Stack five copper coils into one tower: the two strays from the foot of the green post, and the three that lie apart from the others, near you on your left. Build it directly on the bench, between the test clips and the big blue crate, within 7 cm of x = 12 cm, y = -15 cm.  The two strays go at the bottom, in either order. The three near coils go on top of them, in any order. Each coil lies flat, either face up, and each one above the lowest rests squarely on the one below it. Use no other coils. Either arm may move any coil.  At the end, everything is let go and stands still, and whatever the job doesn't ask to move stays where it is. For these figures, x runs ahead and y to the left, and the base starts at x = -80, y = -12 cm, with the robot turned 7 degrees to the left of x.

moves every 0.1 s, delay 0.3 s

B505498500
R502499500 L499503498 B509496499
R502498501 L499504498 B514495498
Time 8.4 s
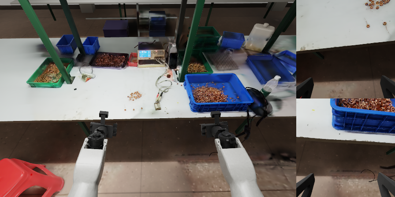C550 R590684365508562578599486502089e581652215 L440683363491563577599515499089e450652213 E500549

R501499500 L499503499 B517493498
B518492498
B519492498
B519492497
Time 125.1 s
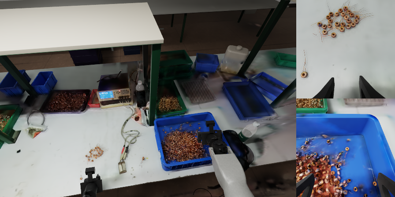C549 R591709359509562578599486500089e578655210 L425732302482567572598508516033e447646167 E500549

L478504489499495500500
L476504490500495499500
L471504489500494499500
L474504489500495500500
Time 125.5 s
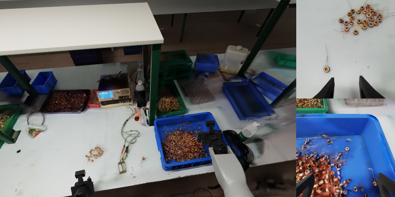C549 R591709359509562578599486500089e578655210 L413731299476567570596509525033e446646166 E500549

L488503494
L495507500
L494510504500499500500
L494511505
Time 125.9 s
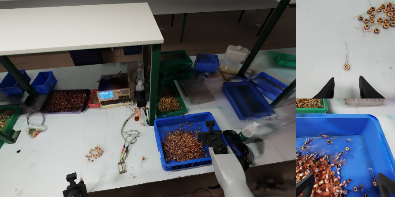C549 R591709359509562578599486500089e578655210 L403733295471567568594509532033e446646166 E500549

L496506508
L496505506
L495506505
L495507504
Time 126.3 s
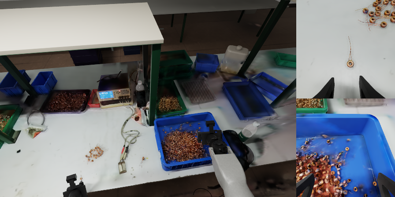C549 R591709359509562578599486500089e578655210 L401737295470568567594509533033e446646168 E500549

L495506504500499499500
L497503504
L498501503
hold
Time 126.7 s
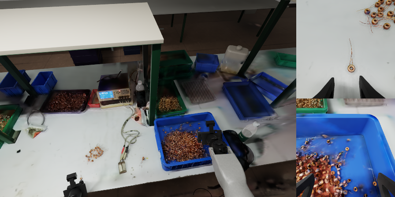C549 R591709359509562578599486500089e578655210 L400739297470568567594509533033e445647170 E500549

hold
hold
L499506504
L499510507
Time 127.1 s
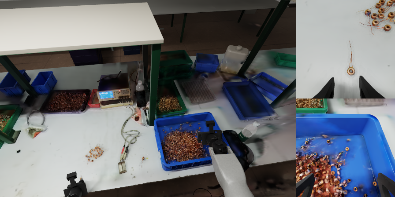C549 R591709359509562578599486500089e578655210 L400739298470568567594508534033e445648172 E500549

L499509510
L500506511
L499505509
L499505505
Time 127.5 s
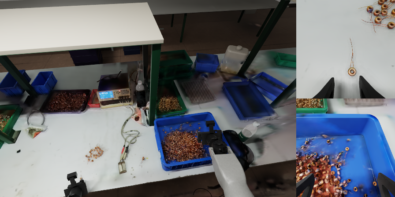C549 R591709359509562578599486500089e578655210 L399742299470568567594508534033e445649174 E500549

L499504505
L499505505
L499504505
L499502504
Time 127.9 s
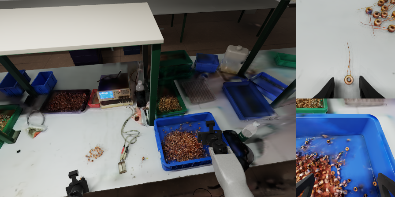C549 R591709359509562578599486500089e578655210 L400744302470568567594507534033e445650177 E500549

L499502503
L499502502
L499501501500501501467
L499501501500501501467
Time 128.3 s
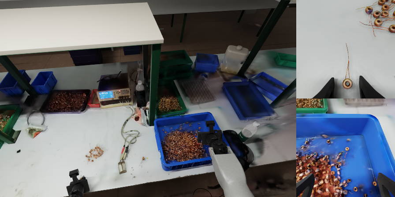C549 R591709359509562578599486500089e578655210 L399745303470568567594507534033e445650179 E500549

L501501500500501500482
L501501500500500500490
L500501500500500500490
L500501500500500500490
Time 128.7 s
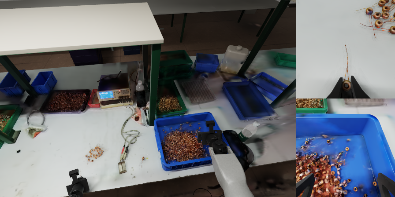C549 R591709359509562578599486500089e578655210 L399745303470567568594508534011e445650179 E500549

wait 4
L504488500
L506475499500501500490
L518471500500505500490
L527479496500507501490
L532484495500508500490
L532488497499508500490
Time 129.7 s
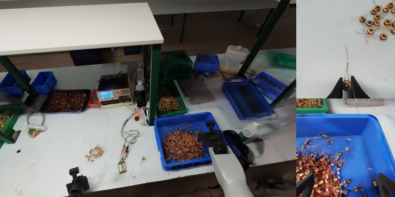C549 R591709359509562578599486500089e578655210 L402739305472567569595507532011e445649176 E500549

L532490500499508500490
L531488504500508501490
L533491507501508500490
L533495509501508500490
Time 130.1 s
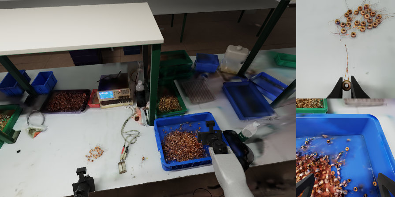C549 R591709359509562578599486500089e578655210 L415733303479568570597508521011e445647169 E500549

L532497509500508500490
L533497510500508500490
L532496512501508500490
L532496513501508500490
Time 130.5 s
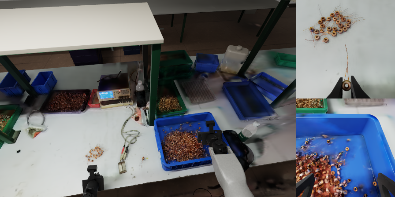C549 R591709359509562578599486500089e578655210 L431731305489568572599508508011e445647168 E500549

L531497513500508501490
L532497512500508501490
L533496513501508500490
L532497512501508500490
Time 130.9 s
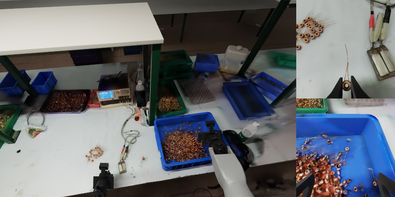C549 R591709359509562578599486500089e578655210 L444730308496568573600508498011e445647170 E500549

L532498512500508500490
L531498512500508500490
L531497513501508500490
L531499512500508501490
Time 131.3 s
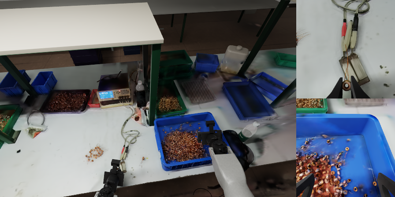C549 R591709359509562578599486500089e578655210 L458729313505567574599508486011e445648173 E500549

L532500511500508501490
L532500513500508500490
L528501514500507500490
L523501513501506500490
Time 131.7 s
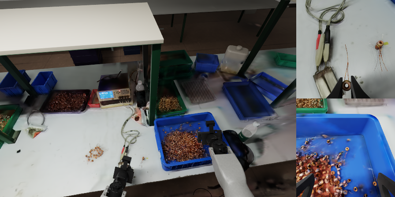C549 R591709359509562578599486500089e578655210 L473728317514567573596508474011e446650178 E500549

L518500511501504500490e497504514
L512504509
L507507509
L502507510
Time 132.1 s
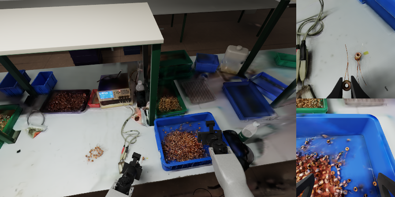C549 R591709359509562578599486500089e578655210 L486728321522567571593508464011e447652185 E500549

L503504509
L505503508
L505503507
L505504506
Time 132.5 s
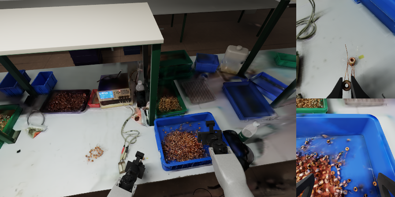C549 R591709359509562578599486500089e578655210 L488731323522568570593508463011e447653189 E500549

L506504506
L504503505
L502500504
L500499502
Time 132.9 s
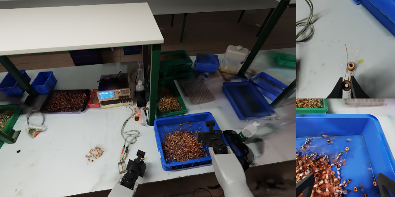C549 R591709359509562578599486500089e578655210 L489733325522568570593508463011e448653191 E500549

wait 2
L503504506500500500509
L506506510
L508506511
L507504510
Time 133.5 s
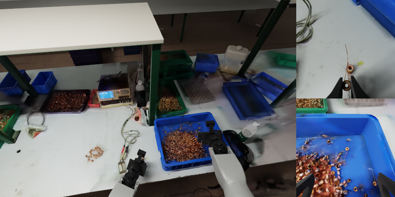C549 R591709359509562578599486500089e578655210 L490734326522568570593508463011e450654193 E500549

L505504508
L503504505
L503504505
L504505505
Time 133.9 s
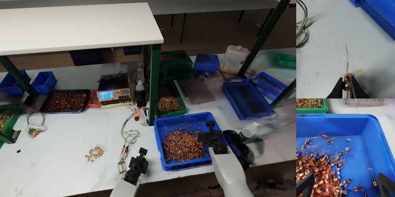C549 R591709359509562578599486500089e578655210 L492736330522568570593508463011e452654196 E500549

L503504503
L502502502
L501502502
L501503501
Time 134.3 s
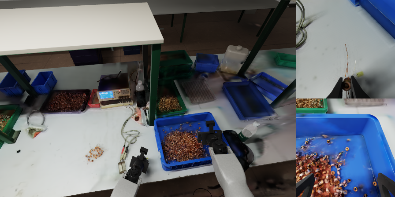C549 R591709359509562578599486500089e578655210 L493737331522568570593508463011e452655198 E500549

L502502501
L502501501
hold
hold
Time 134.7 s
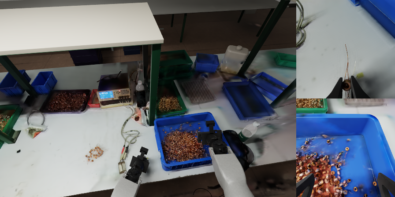C549 R591709359509562578599486500089e578655210 L493738331522568570593508463011e453655198 E500549

hold
L500501501500500500523
L500501501500500500523
L500501500500500500513
hold
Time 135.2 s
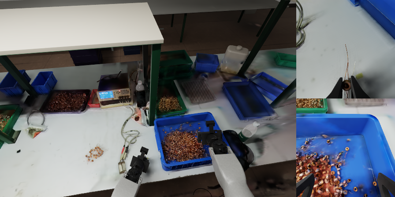C549 R591709359509562578599486500089e578655210 L493738332522568570593508463021e453655199 E500549

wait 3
L499488496
L497475493501500500500
L490475482503501499500
L483488472504501499500
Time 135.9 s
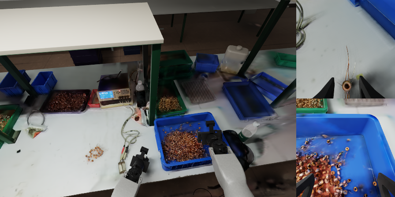C549 R591709359509562578599486500089e578655210 L494737332522568570593508463033e452655197 E500549

L479498469502500499500
L484501473501500499500
L490497481
L492494488502500499500
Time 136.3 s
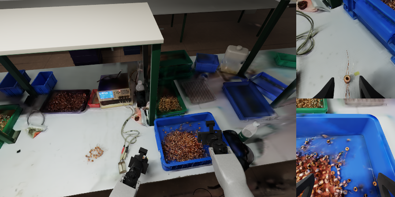C549 R591709359509562578599486500089e578655210 L490728324523563574593509463033e448653189 E500549

L493495491
L492499491501500500500
L494499491
L495500491501500499500
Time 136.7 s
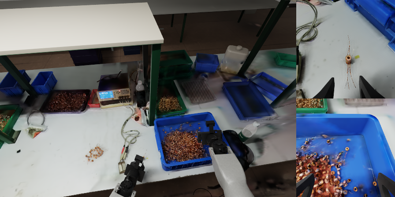C549 R591709359509562578599486500089e578655210 L488727319524562575593508463033e445651182 E500549

L494499493
L493499493
L495499494501500500500
L497500497
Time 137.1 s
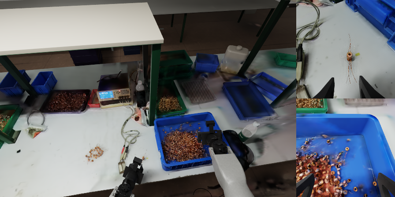C549 R591709359509562578599486500089e578655210 L486726316525560576593508463033e444650179 E500549

L498501498
L498501499
L498501500
L498501500
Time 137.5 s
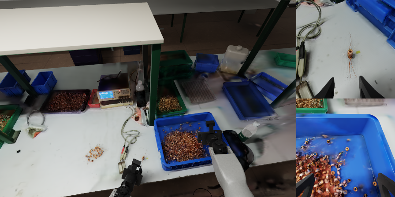C549 R591709359509562578599486500089e578655210 L485725315525559577593508463033e443649177 E500549

L498501500
hold
hold
hold
hold
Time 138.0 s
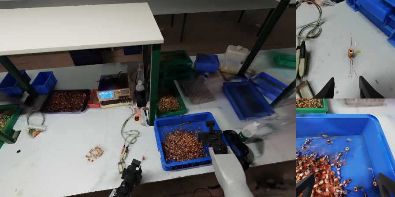C549 R591709359509562578599486500089e578655210 L485725314525559577593508463033e443649177 E500549

hold
hold
hold
hold
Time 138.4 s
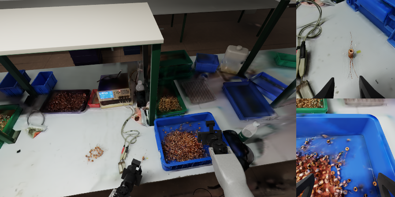C549 R591709359509562578599486500089e578655210 L485725314525559577593508463033e442649177 E500549

hold
hold
hold
hold
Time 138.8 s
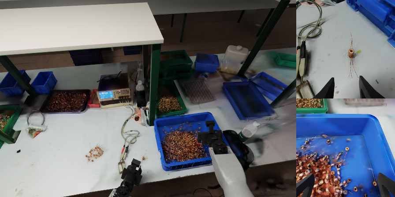C549 R591709359509562578599486500089e578655210 L485725314525559577593508463033e442649177 E500549

hold
hold
hold
hold
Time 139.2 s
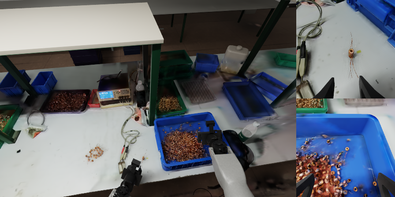C549 R591709359509562578599486500089e578655210 L485725314525559577593508463033e442649177 E500549

done
